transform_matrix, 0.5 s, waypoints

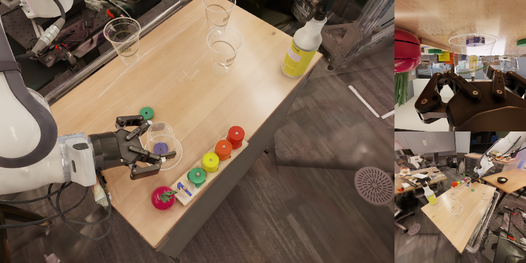R 682 -118 58, 42 84 -35, -89 45 0, 71. Camera 897 -267 601, -30 34 -89, 74 67 1
matrix: -0.155 -0.894 0.421 0.682 -0.315 0.449 0.836 -0.118 -0.936 -0.003 -0.351 0.058; gripper: 0.071

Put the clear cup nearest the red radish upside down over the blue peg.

matrix: -0.155 -0.911 0.383 0.674 -0.329 0.413 0.849 -0.118 -0.932 0.006 -0.363 0.054
